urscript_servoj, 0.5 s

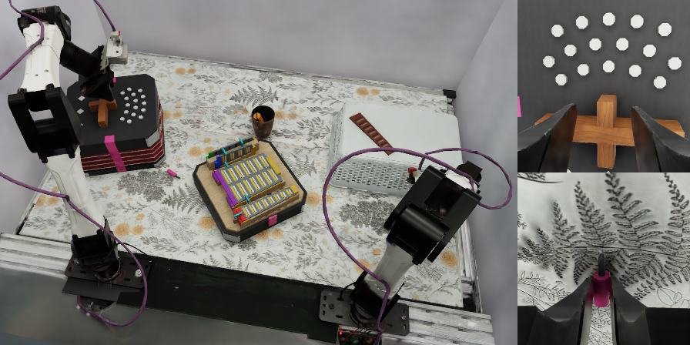R joints -33 91 48 -39 -10 -51, 219 -445 15, 21 6 -98, 32 -95 1, 11. L joints 23 117 123 -91 37 94, 401 396 204, 30 -54 -79, -93 -34 -13, 40. Camera -328 -114 988, 56 9 -82, 17 -98 1
servoj([-0.5810, 1.5894, 0.8363, -0.6761, -0.1752, -0.8830]) # right
rq_move(224) # right
servoj([0.3946, 2.0494, 2.1520, -1.5889, 0.6536, 1.6342]) # left
rq_move(142) # left

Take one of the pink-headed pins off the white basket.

servoj([-0.5345, 1.5306, 0.8954, -0.8243, -0.1524, -0.7625]) # right
rq_move(255) # right
servoj([0.3946, 2.0495, 2.1521, -1.5889, 0.6475, 1.6324]) # left
rq_move(139) # left
